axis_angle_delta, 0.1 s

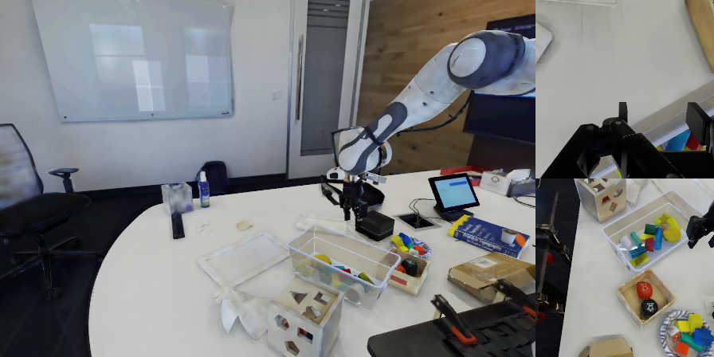R 639 29 150, -9 -9 -99, -99 -5 10, 60. Camera -151 621 662, 89 -29 -35, -30 -95 1

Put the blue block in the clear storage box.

position: -0.5 -3.4 0.4; rotation: -0.29 -0.73 -0.62 1.9; gripper: 5.9
